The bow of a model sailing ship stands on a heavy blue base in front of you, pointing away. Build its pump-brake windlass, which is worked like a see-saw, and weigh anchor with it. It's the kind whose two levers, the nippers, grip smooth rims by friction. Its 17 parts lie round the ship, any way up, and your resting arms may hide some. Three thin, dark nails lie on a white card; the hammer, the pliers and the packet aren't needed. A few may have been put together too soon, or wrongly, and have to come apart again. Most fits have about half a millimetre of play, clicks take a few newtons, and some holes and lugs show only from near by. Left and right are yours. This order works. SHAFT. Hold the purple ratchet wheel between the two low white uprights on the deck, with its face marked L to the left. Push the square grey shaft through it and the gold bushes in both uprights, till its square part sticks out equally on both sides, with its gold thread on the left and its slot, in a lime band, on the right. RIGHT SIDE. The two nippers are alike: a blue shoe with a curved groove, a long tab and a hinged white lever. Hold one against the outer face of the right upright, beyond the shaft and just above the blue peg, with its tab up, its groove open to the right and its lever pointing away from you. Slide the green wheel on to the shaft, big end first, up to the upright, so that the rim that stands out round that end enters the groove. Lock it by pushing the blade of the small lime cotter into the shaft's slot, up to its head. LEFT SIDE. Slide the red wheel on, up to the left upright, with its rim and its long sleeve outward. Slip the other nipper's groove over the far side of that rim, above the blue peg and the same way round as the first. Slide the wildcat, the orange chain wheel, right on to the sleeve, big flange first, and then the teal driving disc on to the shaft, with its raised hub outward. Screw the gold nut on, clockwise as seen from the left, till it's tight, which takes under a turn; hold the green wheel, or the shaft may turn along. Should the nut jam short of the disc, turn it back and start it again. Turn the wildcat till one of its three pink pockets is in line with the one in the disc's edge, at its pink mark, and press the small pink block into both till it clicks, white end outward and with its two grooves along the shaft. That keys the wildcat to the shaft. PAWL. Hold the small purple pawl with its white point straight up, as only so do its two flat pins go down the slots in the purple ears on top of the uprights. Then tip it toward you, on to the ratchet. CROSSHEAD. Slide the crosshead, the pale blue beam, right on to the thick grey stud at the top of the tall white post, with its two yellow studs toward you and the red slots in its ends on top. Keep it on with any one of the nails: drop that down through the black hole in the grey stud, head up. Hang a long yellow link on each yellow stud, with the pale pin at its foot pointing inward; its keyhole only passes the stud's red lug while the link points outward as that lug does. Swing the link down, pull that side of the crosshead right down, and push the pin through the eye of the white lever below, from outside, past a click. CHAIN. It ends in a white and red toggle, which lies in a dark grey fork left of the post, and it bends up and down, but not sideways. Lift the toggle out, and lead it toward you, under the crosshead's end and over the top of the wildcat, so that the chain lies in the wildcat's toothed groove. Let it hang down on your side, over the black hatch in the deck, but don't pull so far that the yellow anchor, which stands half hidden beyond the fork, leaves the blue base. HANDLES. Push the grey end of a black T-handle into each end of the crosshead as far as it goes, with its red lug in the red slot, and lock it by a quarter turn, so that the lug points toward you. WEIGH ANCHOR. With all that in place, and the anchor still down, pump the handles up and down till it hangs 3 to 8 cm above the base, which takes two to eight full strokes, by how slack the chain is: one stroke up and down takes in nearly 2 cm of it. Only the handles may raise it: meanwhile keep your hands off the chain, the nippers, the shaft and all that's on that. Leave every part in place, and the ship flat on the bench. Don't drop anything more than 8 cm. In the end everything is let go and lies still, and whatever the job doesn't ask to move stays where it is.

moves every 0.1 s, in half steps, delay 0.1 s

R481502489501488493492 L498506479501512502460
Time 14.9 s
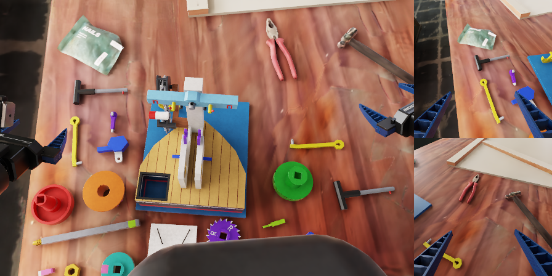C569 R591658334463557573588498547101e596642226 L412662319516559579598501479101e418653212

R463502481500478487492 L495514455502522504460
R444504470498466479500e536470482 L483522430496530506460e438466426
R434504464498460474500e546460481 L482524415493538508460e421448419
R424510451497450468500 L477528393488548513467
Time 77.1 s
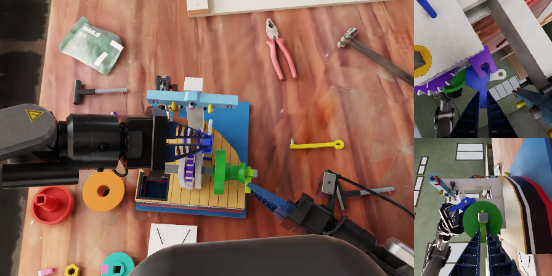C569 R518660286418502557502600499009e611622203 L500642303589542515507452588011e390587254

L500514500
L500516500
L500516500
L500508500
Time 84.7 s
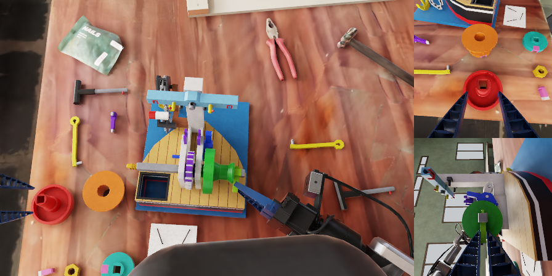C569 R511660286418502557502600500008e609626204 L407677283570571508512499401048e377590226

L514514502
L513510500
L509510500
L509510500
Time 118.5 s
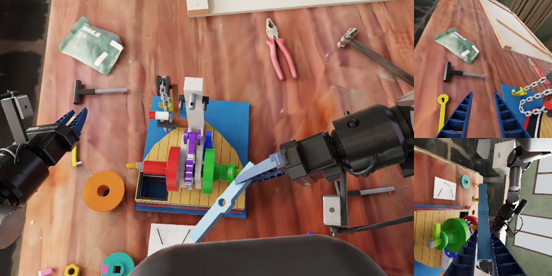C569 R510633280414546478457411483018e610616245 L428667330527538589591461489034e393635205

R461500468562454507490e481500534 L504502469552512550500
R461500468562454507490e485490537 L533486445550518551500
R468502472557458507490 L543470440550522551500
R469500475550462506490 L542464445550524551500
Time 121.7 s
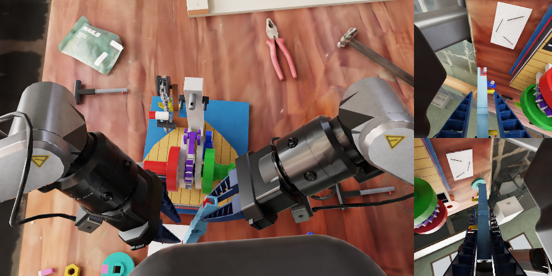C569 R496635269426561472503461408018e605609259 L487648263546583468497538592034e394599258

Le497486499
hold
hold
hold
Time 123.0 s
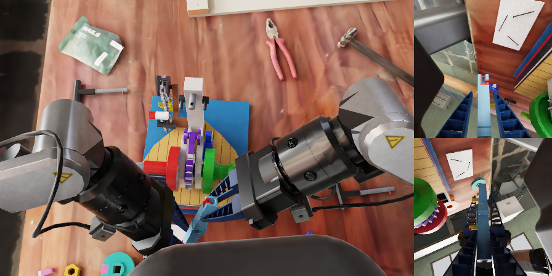C569 R496635269426561472503461408018e605609259 L491655260547582467498538593034e395599259

L506510495
L506512495
L504510495e502492504
L503506496e501490502
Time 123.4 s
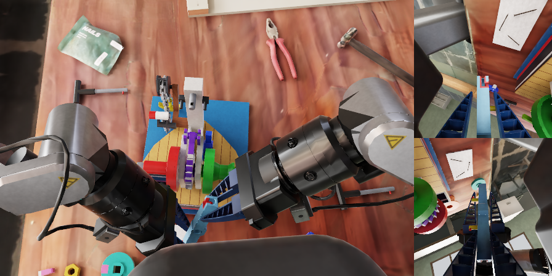C569 R496635269426561472503461408018e605609259 L492656260547582467498538593034e396600259

hold
L499500498500500500473
L500500500500500500473
L500500500500500500486
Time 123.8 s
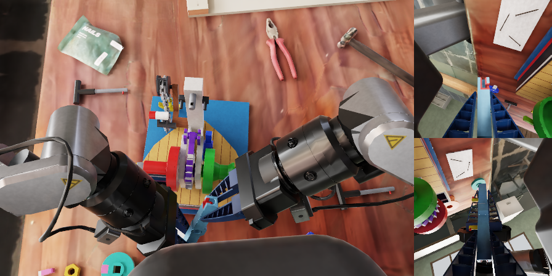C569 R496635269426561472503461408018e605609259 L492657259547582467498538592020e396599260

L500500500500500500490
L500500500500500500489
L500500500500500500489
hold
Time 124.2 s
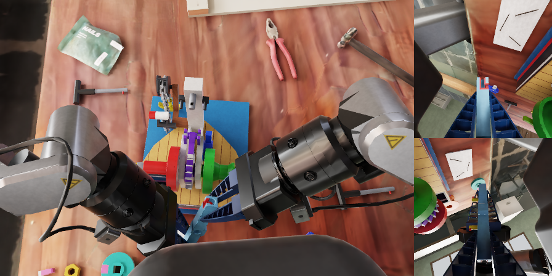C569 R496635268426561472503461408018e605609259 L492657259547582467498538592018e396599260

hold
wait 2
R500500500500500500514
R500500500500500500513
R500500500500500500510
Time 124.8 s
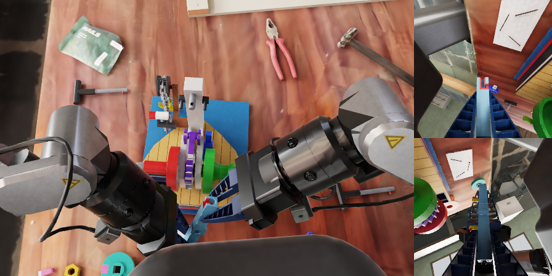C569 R496635269426561472503461408024e605609259 L492657259547582467498538592018e396599260

hold
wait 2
R518484504
R535470511
R563476513
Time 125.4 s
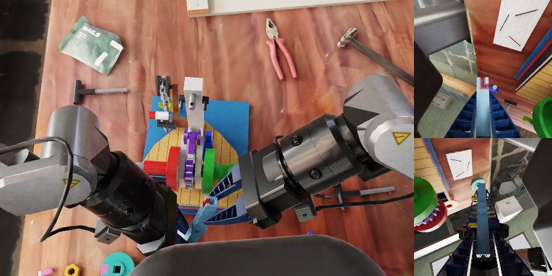C569 R499632270426560472504461408030e607606256 L492657259547582467498538592018e396599260

R581484506
R589530498507502487509
R588572489513502478509
R585602477516500469505
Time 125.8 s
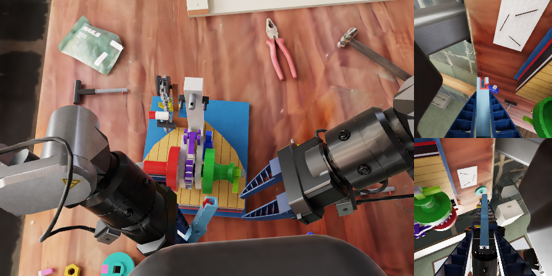C569 R514634270429565475502466406035e614600248 L492657259547582467498538592018e396599260

R582616476518502464500
R578616472518500464500
R577612470516498465500
R569602472514498470500 L501496506493488504490
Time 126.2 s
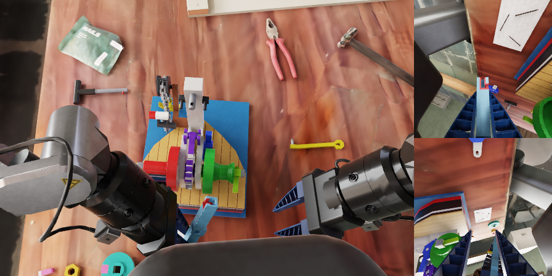C569 R530657267447584487494481402038e619592237 L492657259547582467498538592018e396598260

R562594473513500473500 L505492513485476505490
R553582473511500477500 L506488521477466507490
R546570472507498478500 L506486526473460509490
R538558478507500483500 L509484531468450512490
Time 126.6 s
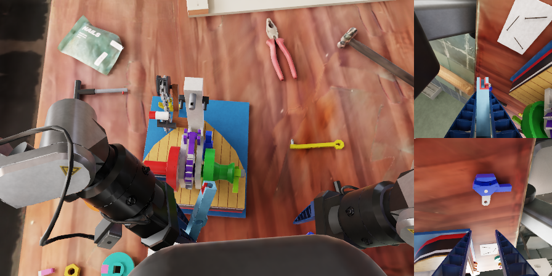C569 R543675264465594497492494400038e621589232 L493655262549580466479549584018e396598260

R529548481507500487500 L511480535463444515490
R512528485501500493500e501522488 L510478538460440514490
R501508488e501516493 L511478539458438515490
L510478542456438515490
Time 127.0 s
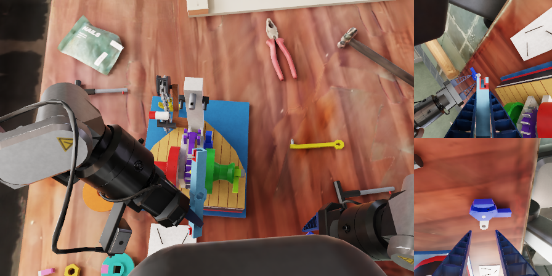C569 R548683262473596501492498400038e621592230 L495650269556575466443565550018e397595261

L513478543457438513490
L513478543457436513490e504500503
L510478542458436515490e504500503
L515476546457438513490
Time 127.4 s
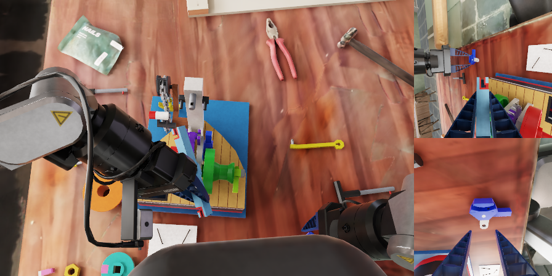C569 R548683262473596501492498400038e621593229 L497645278564571470424565495018e398593262

L515474551457438513490
L516476553457438513490
L516476554456438511490
L516478554456438511490
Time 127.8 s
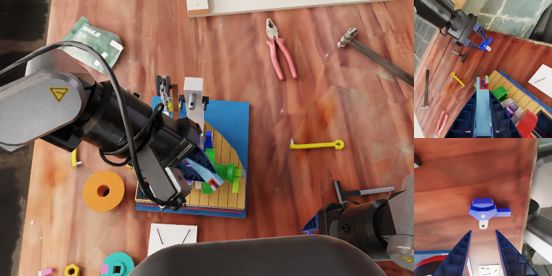C569 R548683261473596500492498400038e621593229 L501640288569569479435547441018e400589264

L516478553459440512490
L515478546462446510490e519488515
L514480545466450508490e521492514
L511486539471456508490
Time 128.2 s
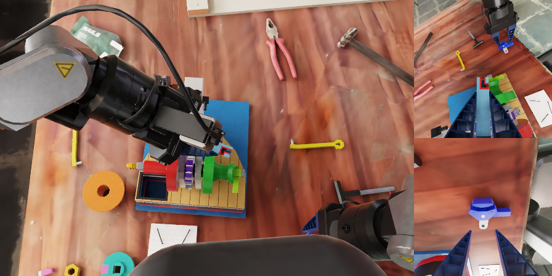C569 R548683261473596500492498400038e621593229 L503636298571569488466519408018e403585267

L507490537475462508490
L507494539482476505490
L507496544490486503490
L503500528496492502490
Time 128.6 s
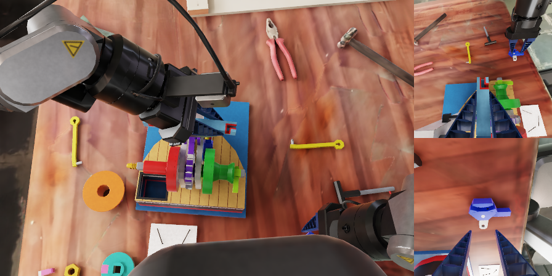C569 R548683261473596500492498400038e621593229 L505634306570571493488502401018e407583269

L502500508
hold
hold
L500502504497500499490
L499502507
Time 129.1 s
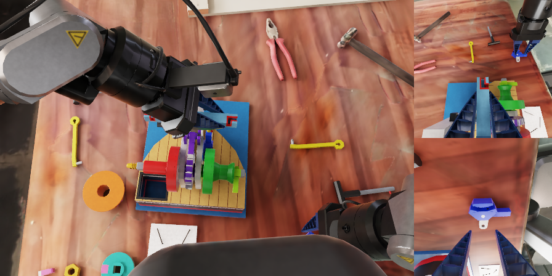C569 R548683261473596500492498400038e621593229 L505634309570571494490501401018e409583270

L499502507
L501500506
L503500505
L503500505
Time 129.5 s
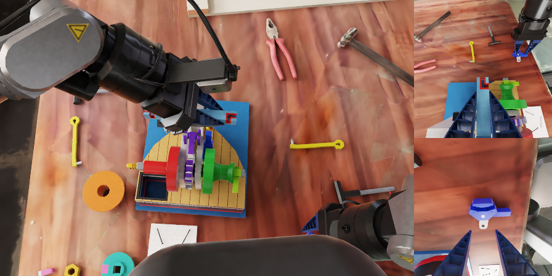C569 R548683261473596500492498400038e621593229 L505634310570571493490500400018e410583271

L500500504
L500498504
L502498508
L504498512
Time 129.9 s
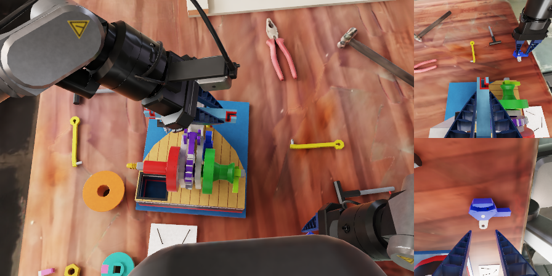C569 R548683261473596500492498400038e621593229 L505634311570571493490500400018e411584271

L502500513
L501500506
L501500506
L500500509
